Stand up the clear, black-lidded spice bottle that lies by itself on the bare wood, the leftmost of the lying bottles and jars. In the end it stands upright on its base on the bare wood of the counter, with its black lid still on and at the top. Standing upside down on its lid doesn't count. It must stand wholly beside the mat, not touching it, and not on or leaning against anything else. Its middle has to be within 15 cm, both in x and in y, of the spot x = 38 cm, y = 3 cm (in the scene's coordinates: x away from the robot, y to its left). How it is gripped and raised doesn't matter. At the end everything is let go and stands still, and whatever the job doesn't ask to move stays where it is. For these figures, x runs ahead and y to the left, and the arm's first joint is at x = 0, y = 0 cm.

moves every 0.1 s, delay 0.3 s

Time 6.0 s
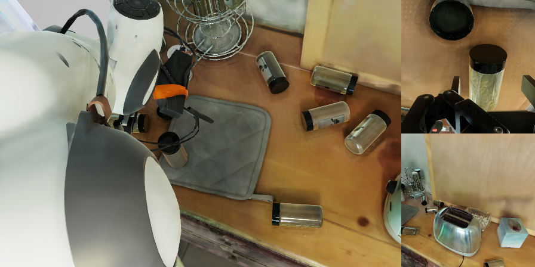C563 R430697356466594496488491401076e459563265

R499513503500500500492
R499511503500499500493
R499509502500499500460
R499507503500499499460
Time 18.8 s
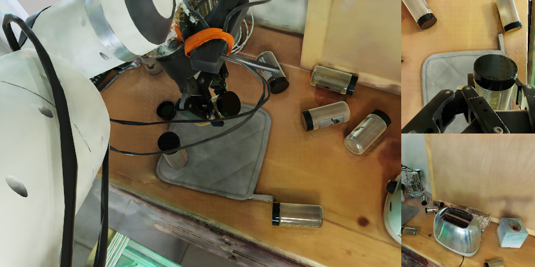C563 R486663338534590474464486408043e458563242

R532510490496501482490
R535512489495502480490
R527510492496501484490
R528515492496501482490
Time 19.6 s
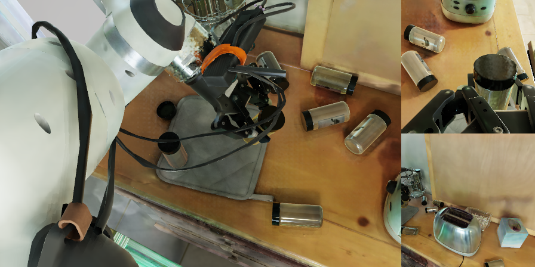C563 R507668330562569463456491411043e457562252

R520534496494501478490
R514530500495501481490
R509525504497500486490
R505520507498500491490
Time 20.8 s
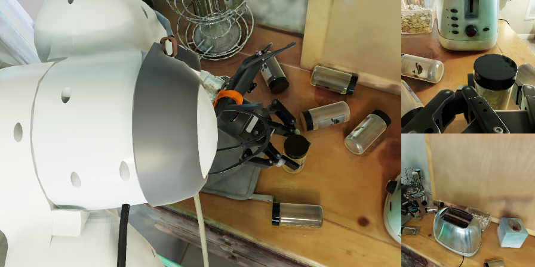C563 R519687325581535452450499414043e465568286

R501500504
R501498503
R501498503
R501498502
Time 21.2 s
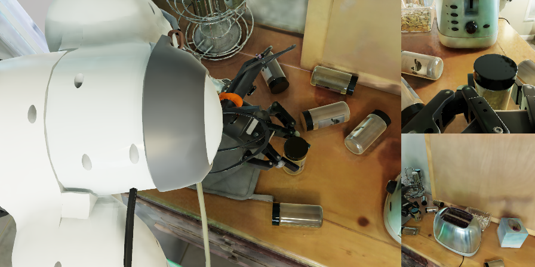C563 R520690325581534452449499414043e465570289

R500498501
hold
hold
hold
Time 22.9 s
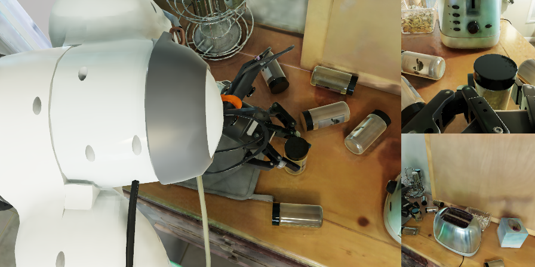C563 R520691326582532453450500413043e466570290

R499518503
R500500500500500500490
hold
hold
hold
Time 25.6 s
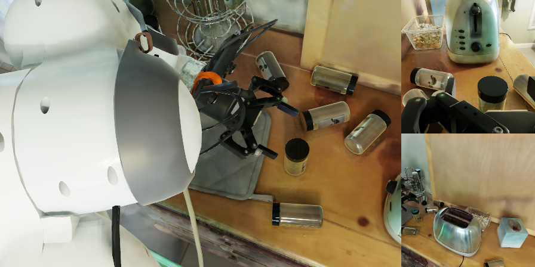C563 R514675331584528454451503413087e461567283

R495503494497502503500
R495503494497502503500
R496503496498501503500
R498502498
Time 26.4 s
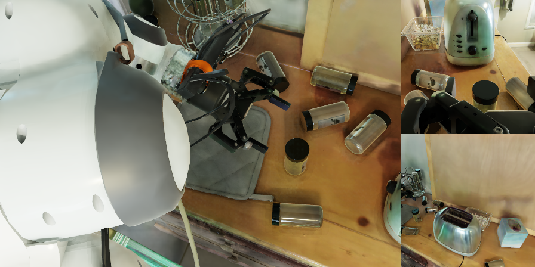C563 R511671331583530453451500413087e460566279

hold
hold
hold
hold
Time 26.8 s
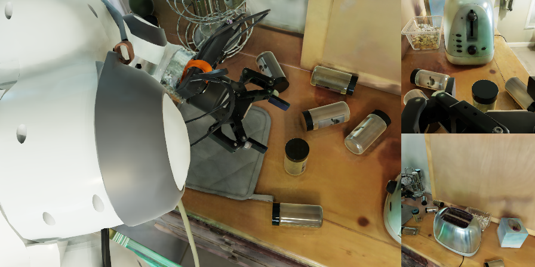C563 R510671331583531453451500413087e460566279

hold
hold
hold
hold
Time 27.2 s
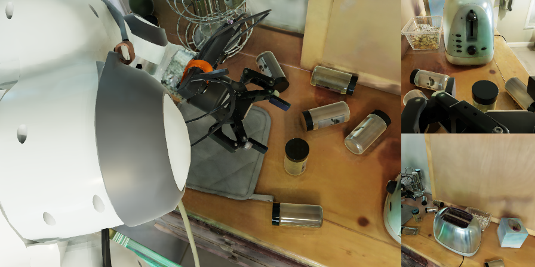C563 R511671331583531453450500413087e460566279

hold
hold
hold
hold
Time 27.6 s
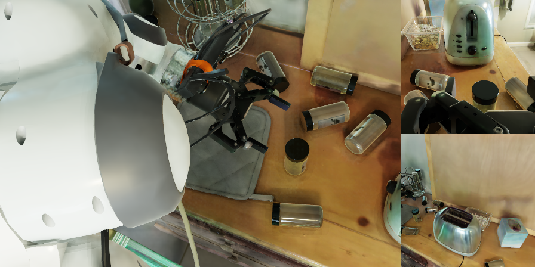C563 R511671331583531453450500413087e460566279

done
